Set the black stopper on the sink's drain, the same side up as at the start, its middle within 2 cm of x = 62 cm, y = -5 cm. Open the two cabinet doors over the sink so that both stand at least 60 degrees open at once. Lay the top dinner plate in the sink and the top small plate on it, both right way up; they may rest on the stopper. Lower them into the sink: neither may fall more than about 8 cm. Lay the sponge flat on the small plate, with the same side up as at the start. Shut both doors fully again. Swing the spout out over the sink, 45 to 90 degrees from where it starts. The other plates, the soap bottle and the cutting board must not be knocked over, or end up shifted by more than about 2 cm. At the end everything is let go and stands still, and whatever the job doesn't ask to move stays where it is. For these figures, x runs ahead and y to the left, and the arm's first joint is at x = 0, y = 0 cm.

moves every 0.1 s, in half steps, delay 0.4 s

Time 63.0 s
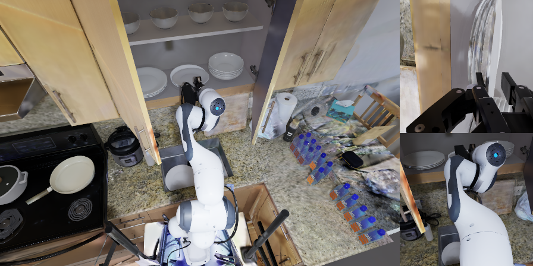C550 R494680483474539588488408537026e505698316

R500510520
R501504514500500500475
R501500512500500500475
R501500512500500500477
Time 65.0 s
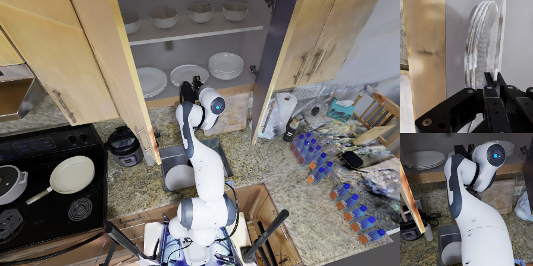C550 R492679486471538588488407536006e506698318

hold
hold
R498504501
hold
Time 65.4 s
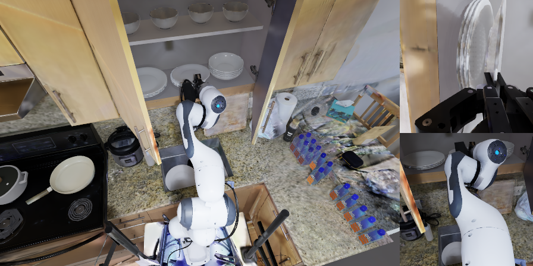C550 R493676485472537589489407535006e505698318

hold
hold
hold
hold
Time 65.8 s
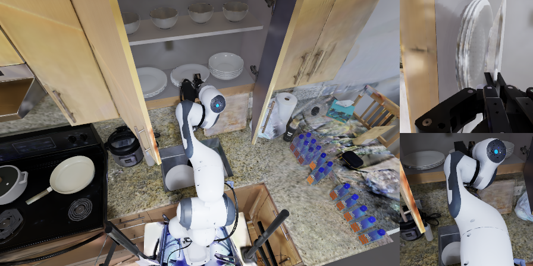C550 R493676485473537589489407536006e505698318

R506496475
R512494453
R519482410511492504495
R521476373519486508495
R519476341533474513495
R514478325545462516495
R506510331547456515495
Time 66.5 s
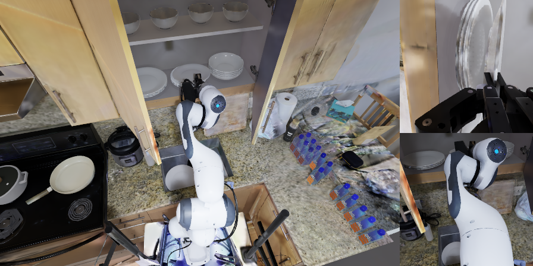C550 R495674482473536589489407535006e507699314

R496542344543454513495
R491590358529456505495
R487622369522458499495
R487648381508464491495
